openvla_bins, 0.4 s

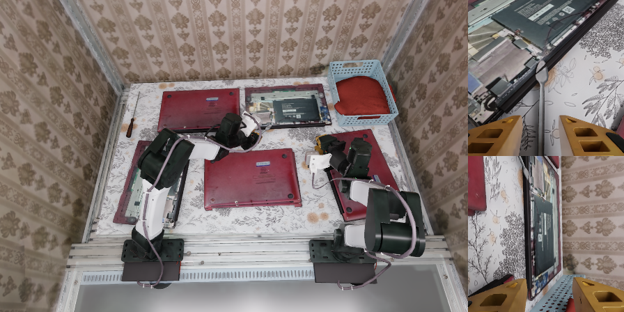R 292 -43 988, -41 -54 73, -5 -79 -61, 31. L 84 -88 1106, 66 -24 71, 66 64 -40, 27. Camera 976, -5 -49 -87

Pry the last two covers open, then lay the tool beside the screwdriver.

128 128 128 128 128 128 87 136 127 141 128 128 128 70
